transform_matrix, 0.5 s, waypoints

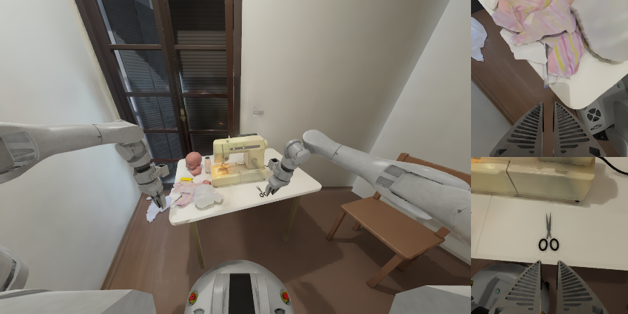R 448 -179 61, 32 12 -94, 34 -94 0, 30. L 361 396 59, 6 -3 -100, -38 -92 0, 19. Base. Camera -124 24 592, 89 -1 -46, -1 -100 0
right matrix: 0.883 0.343 0.319 0.448 0.323 -0.939 0.115 -0.179 0.340 0.001 -0.941 0.061; gripper: 0.030
left matrix: 0.921 -0.385 0.063 0.361 -0.383 -0.923 -0.031 0.396 0.070 0.004 -0.998 0.059; gripper: 0.019
base: 0.000 0.000 0.000

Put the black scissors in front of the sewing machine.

left matrix: 0.921 -0.385 0.063 0.361 -0.384 -0.923 -0.029 0.396 0.070 0.003 -0.998 0.059; gripper: 0.018
base: 0.020 0.005 -0.010
